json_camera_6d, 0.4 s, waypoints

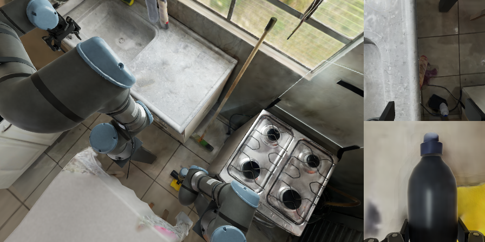R -7 565 1696, -9 49 87, -60 67 -44, 59. L -498 -343 803, -1 25 97, -63 75 -20, 88. Camera 1821, 0 -27 -96
{"right": {"position": [-0.007, 0.565, 1.696], "rotation": [0.794, 0.562, -0.232, -0.600, 0.667, -0.441], "gripper": 0.059}, "left": {"position": [-0.498, -0.343, 0.803], "rotation": [0.773, 0.616, -0.152, -0.634, 0.746, -0.204], "gripper": 0.088}}

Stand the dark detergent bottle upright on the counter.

{"right": {"position": [-0.007, 0.548, 1.659], "rotation": [0.795, 0.562, -0.229, -0.599, 0.668, -0.442], "gripper": 0.019}, "left": {"position": [-0.498, -0.343, 0.803], "rotation": [0.773, 0.617, -0.150, -0.634, 0.746, -0.204], "gripper": 0.088}}
